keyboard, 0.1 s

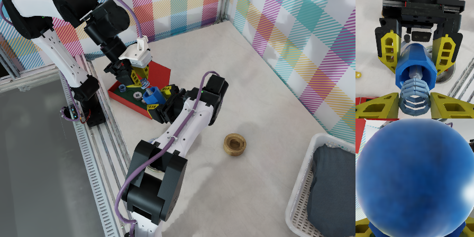R -65 634 487, -80 33 50, -51 6 -86, 50. L -102 567 508, 57 77 -29, -46 0 -89, 27. Camera 865, 0 83 56, 100 0 0

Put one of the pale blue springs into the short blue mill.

R> x12 L> d1 f1 s1 x7
